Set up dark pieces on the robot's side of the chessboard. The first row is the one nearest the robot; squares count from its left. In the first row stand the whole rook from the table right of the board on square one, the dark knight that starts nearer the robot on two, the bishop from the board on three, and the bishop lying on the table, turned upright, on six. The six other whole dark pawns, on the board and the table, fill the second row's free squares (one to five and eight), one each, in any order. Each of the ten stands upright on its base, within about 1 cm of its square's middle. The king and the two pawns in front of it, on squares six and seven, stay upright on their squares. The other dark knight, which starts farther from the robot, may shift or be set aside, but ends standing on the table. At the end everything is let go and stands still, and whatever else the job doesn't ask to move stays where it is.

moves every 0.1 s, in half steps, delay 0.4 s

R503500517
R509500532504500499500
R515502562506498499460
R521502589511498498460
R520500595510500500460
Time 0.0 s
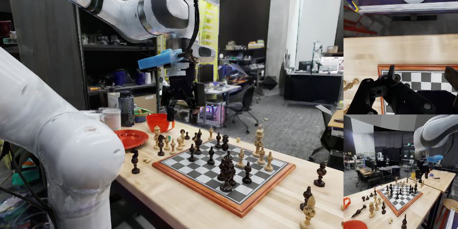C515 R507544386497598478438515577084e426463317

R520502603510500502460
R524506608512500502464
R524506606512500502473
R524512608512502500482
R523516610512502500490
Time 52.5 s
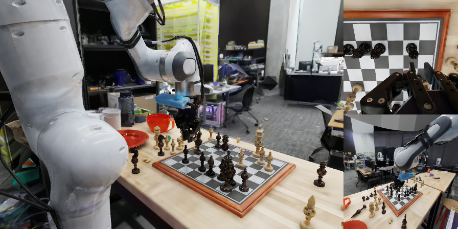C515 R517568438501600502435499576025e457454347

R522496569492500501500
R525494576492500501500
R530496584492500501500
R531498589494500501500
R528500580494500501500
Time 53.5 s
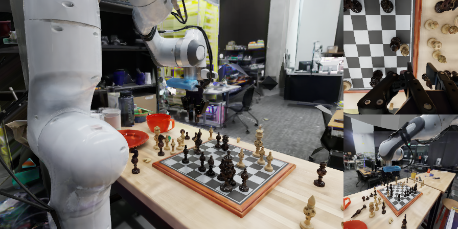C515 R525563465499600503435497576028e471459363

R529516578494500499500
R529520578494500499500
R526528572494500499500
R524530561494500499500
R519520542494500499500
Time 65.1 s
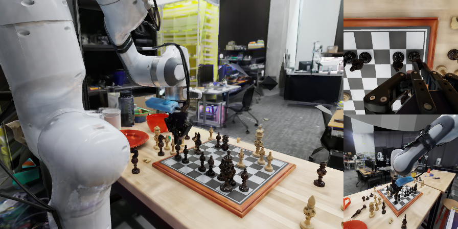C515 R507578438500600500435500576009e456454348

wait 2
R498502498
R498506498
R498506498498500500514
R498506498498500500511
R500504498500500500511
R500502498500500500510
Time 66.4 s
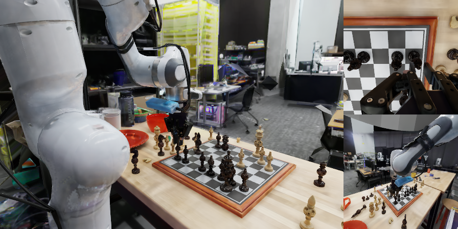C515 R506578439500600500435500576019e456454348

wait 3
R500484498
R498468498
R474446487
R447426476
R422430468500500498525
R403444460500498498525
R412464458500500498523
R411482452500502498514
R409490449500504498506
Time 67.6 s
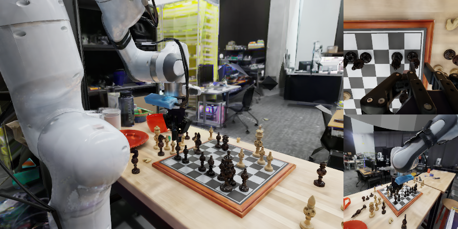C515 R503572438499600500435499576021e453454344

R428494457499506496500
R428496459499506496500
R426496458501506496500
R422500458500506498500
R424500458500506498500
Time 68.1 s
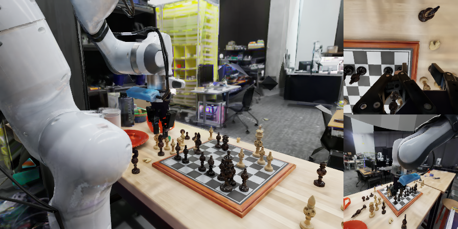C515 R488568433499600500433499574044e443455333

R444500464500506498500
R453502467501506496500
R460504473500506498500
R460506475500506498500
R469504478500506498500
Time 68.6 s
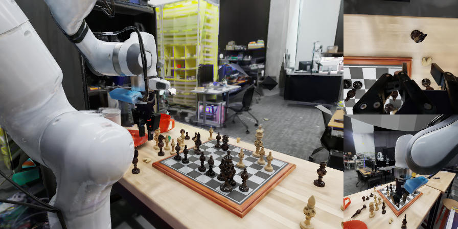C515 R476568428499600500433499574044e438457325

R473506481500506498500
R476506484500506498500
R476510484
R476510486
R480512488
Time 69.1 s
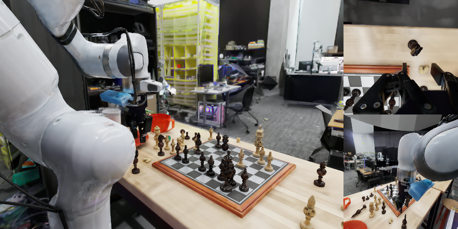C515 R471569425499600500433499574044e436458320

R483514491
R487510494503506496500
R489508496503506496500
R491504496503504496500
R492502499503504496500
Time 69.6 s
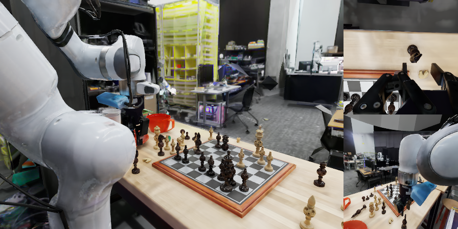C515 R469571423499600499433500574044e435459319

R492502499503504496500
R492502499503504496500
R492502497
R496500497
hold
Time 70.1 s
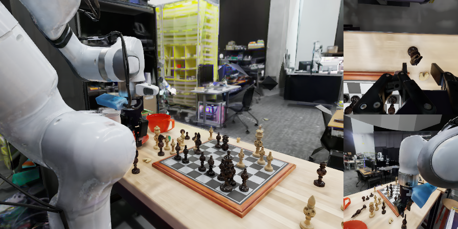C515 R468572423499600499433500574044e435459319

hold
hold
hold
hold
hold
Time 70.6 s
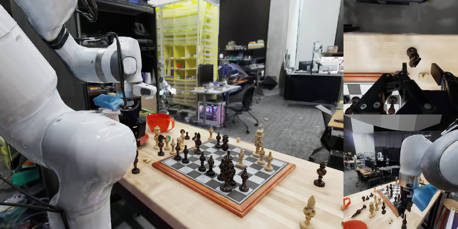C515 R467572423500600500434500576044e435459318

R502516500
R502532500
R500548500
R498558502
R497546504
R497542504
R497536506
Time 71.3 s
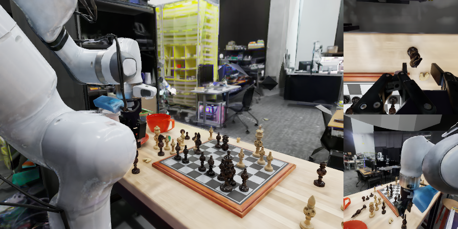C515 R468575423501600501434500575044e435459319

R497534506
R497526504
R497524504
R497522504
R497524504
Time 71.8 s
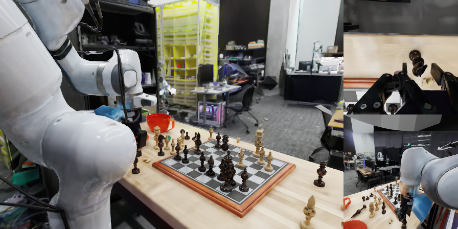C515 R468582422502600500434501575044e437457323

R497522504
R499522504
R499520504
R499516504499502504489
R499510504499502504489
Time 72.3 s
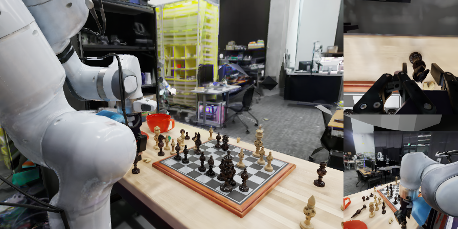C515 R467586423502600500434501575044e439456326

R500508502499502504491
R502506502
R502504502
R502504502
R504502503
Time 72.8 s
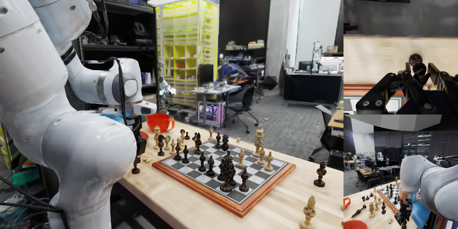C515 R467587423501600500434500575033e440456328

R502500502
R501500504
R499498504
R499498504500498500467
R499496504500498500467
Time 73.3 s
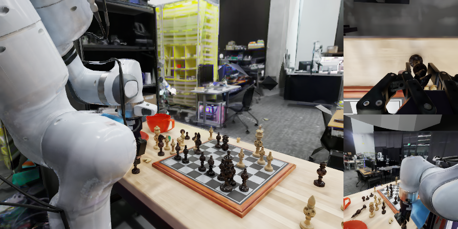C515 R467588422500600500435500576033e440456329

R499498504500498500469
R500498502500498500476
R500500500500500500476
R500500500500500500476
hold
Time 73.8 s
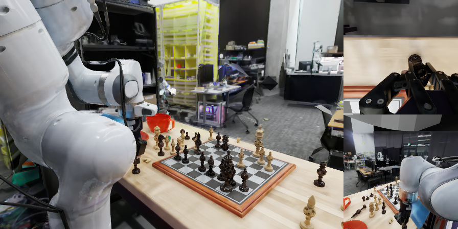C515 R467588423500600500435500576024e440456329

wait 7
R500482500
R502466500
R525440498498504500490
R547416496498508500490
R574422495498512500490
R593438492498512498490
R585462489496510497490
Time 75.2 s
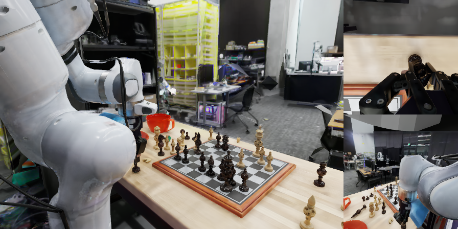C515 R468584424499600500435499576024e439456328

R588480487496508497490
R589488489494508499490
R570494492494506499490
R572498495494508499490
R576500497494508499490
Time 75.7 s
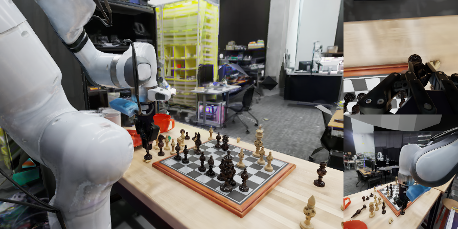C515 R483575425500600502442498581024e438456327

R558500496496506499490
R561502499496504499490
R559504498496504499490
R551504499
R547512500
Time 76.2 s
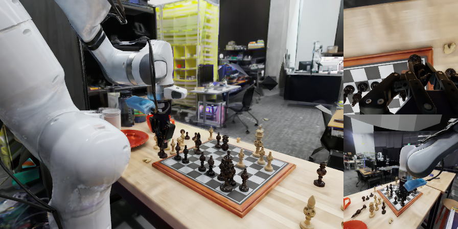C515 R494574425500600502446499584024e440455332

R538518501496502497490
R533520500
R525522498
R518522499
R514520499
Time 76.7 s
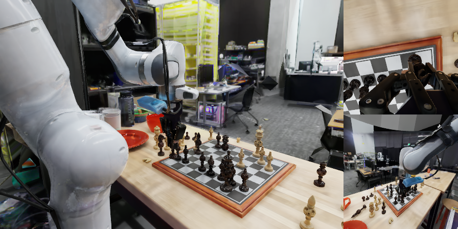C515 R502576425499600501449499586024e445454336

R513518496
R511518496
R511518494
R509514494
R510510492
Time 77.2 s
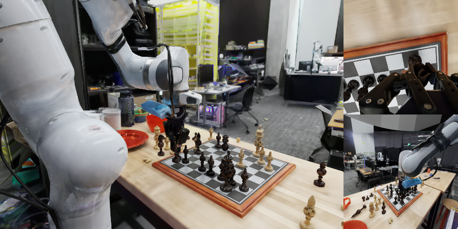C515 R504580425498600500449499586024e448454340

R510506492
R510502492
R508502491
R508502491
R506502491
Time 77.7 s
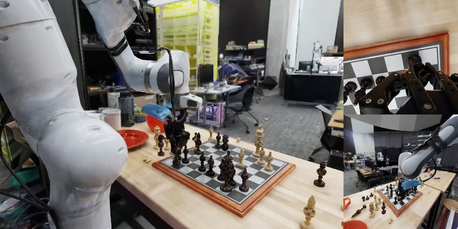C515 R504582426498600500449499586024e450454341

R503502492
R501502494
hold
hold
R496498499
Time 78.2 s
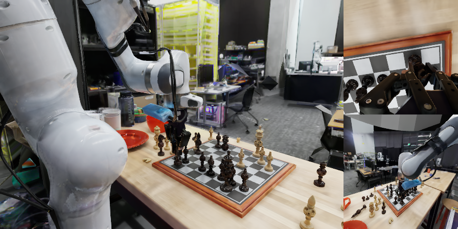C515 R505582425500600499448500585024e450454341

R496498501
R496498501
R496498501
hold
hold
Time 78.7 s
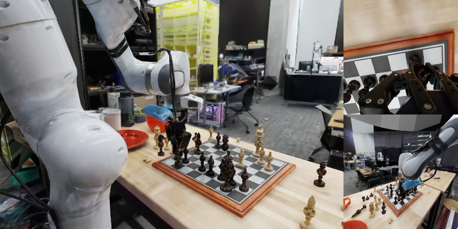C515 R505582424500600499449501586024e450454341

hold
hold
hold
hold
hold
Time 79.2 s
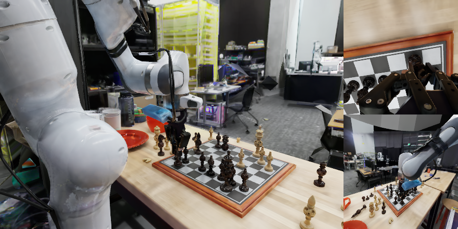C515 R505582425500600499449501586024e450454341

hold
hold
R500504500
R500508500
R500508500502500500514
R500506502502500500511
R500504502500500500511
R500502502500500502506
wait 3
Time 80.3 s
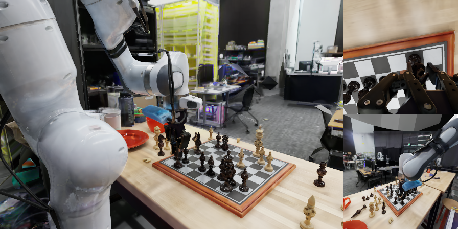C515 R505583424501600500449500586035e449454341

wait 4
R499486504
R499470504
R499434504500502500500
R498402502500504500500
R493374517503518496500
R488362530505530493500
R478390555506536491511
R471426572504536491511
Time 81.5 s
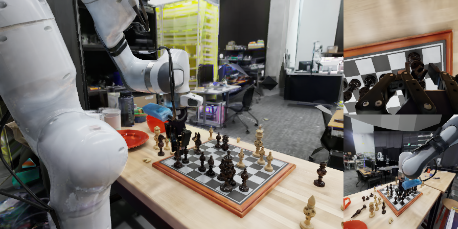C515 R506578425500600499449501586035e448454339

R467458583501534494509
R477482561498524498500
R486492565496524497500
R491496572497526495500
R492496588497530493500
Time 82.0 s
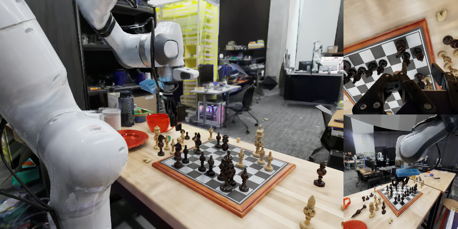C515 R502559437507600504468498595046e442455336

R496498570497522495500
R497500577497524493500
R498502581497526493500
R494502592497530491500
R495502574499522494500
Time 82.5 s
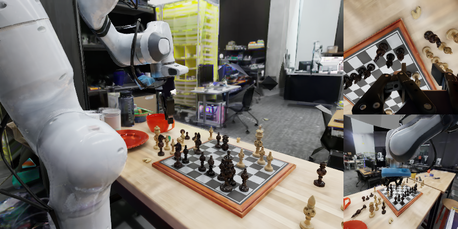C515 R498558448509600503481499598046e445454342

R494506578497522495500
R496508581497526493500
R493508586497528493500
R489512596497530495500
R488516600497532495500
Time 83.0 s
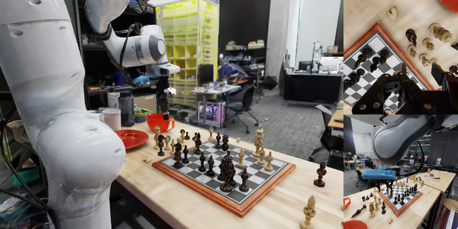C515 R495559461514599502496499600046e453455352

R490516590497528495500
R486526591495528495500
R484530593495530495500
R486524577496524497500
R488532577497524495500
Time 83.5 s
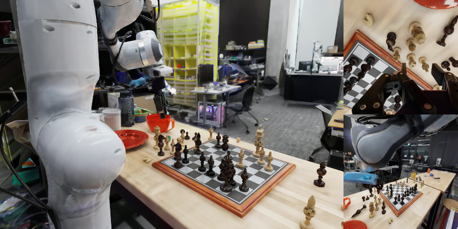C515 R492562477519598498515499599046e465459365

R495540576495526493500
R495548572495528493500
R494556570495528493500
R495558560497522495500
R499552549497516495500
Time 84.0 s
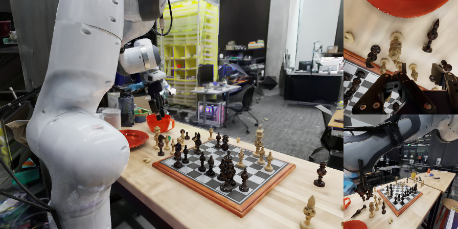C515 R489569490522597494530499595046e474467379

R504534535498510498500
R508524526498506498500
R509516520
R507514518
R505506515
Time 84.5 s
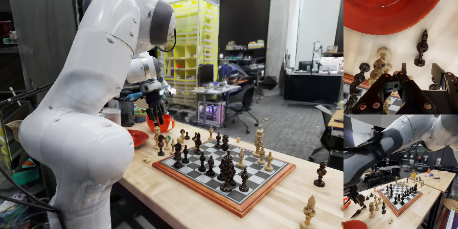C515 R487581498522597490540501592046e477475390

R505506515
R506504513
R506506513
R506506513
R507506516
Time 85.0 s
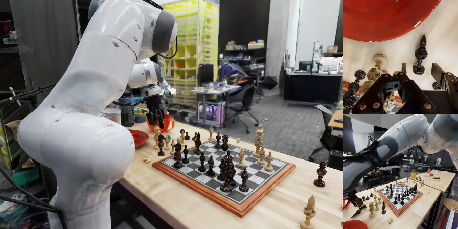C515 R487585499522597488541502591046e478478393

R507506516
R507502518
R505498517
R505494517
R505492517
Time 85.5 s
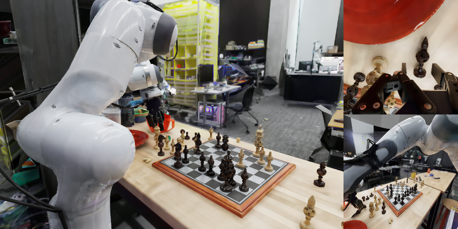C515 R487588498522597487541503591046e479479394

R505492515
R506494513
R503496509
R501500504
hold
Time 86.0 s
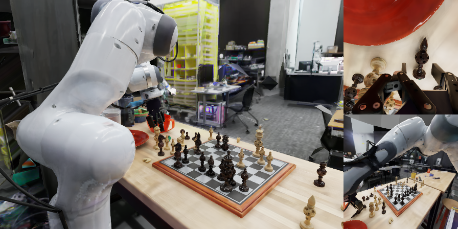C515 R487588500523597488541501591046e479480395

hold
hold
hold
hold
R502502500
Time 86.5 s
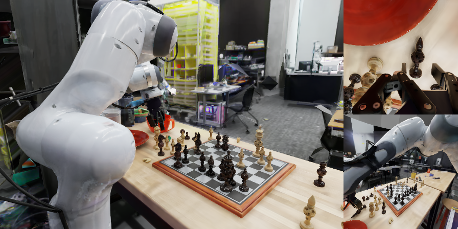C515 R488588501523597489541501591046e479481395

R502506502
R503516505
R503524507
R501530506
R499532504
R500526502
R500522502
R500518502
R500518502
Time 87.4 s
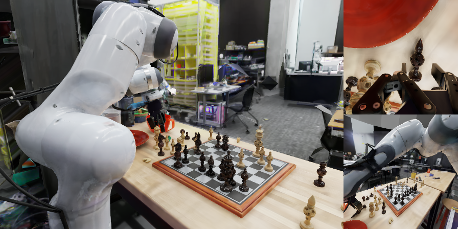C515 R488592501523597489541501591046e479482397

R500514502
R500512500
R500510500
R500506500500500500489
R500504500500500500489
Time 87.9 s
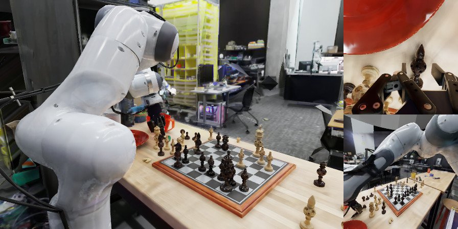C515 R488596501523597489541501591046e480484398

R500502500500500500491
hold
hold
hold
hold
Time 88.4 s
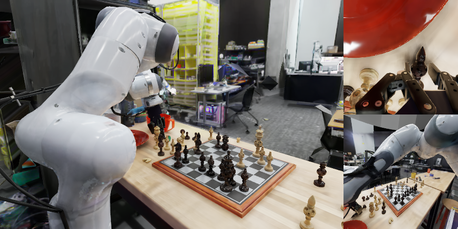C515 R488597501523597489541501591035e480484399

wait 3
R500500500500500500465
R500500500500500500465
R500500500500500500467
R500500500500500500473
R500500500500500500473
R500500500500500500473
hold
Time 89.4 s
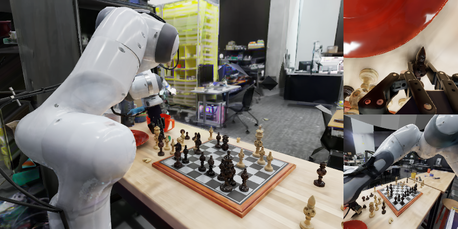C515 R488597501523597489541501591027e480484398

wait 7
R500484500
R500468500
R501436496502496502490
R500406490501490504490
R499396482500476510490
R497396471501462518490
R501408458500454524490
R503422448499450526490
R504432446499448526490
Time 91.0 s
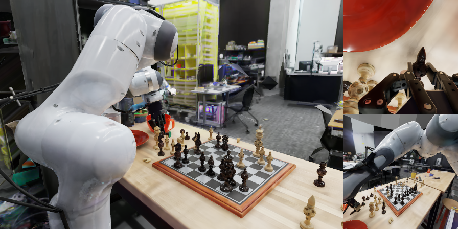C515 R489586505523597494536497593027e480481395

R502438443499446526490
R500442441497446526490
R499444437497446526490
R502448433497446526490
R503450427495446526490
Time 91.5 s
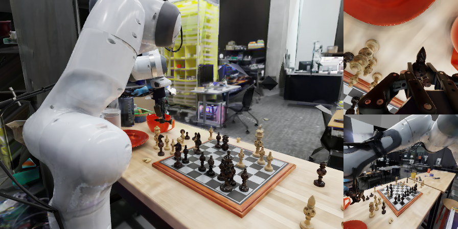C515 R491572501509600500508500600027e481473386

R504454419492446523490
R505458416490446523490
R505464414488444524490
R506470412488444524490
R507476414486446524490
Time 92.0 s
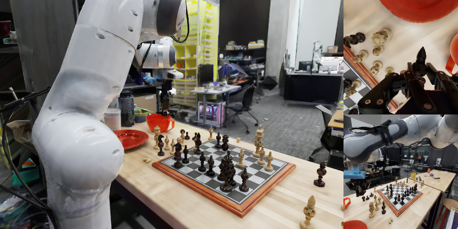C515 R494563495495600501480498598027e483469379

R507476416485446526490
R506478418485446526490
R506480422485446526490
R507484424483446525490
R507486428483446525490
